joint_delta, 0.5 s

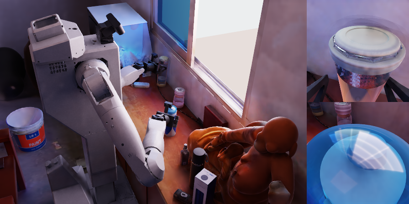R joints -20 -56 64 124 -51 -17 -22, 437 -39 122, 65 59 -47, 67 -74 0, 89. L joints -2 11 23 -100 10 26 5, 614 517 159, 93 26 -25, 27 -96 1, 89. Camera -228 -1433 1293, 31 77 -56, 93 -37 0

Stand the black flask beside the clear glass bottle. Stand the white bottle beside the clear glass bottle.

R523448501535503524495501 L456488505451505510504501
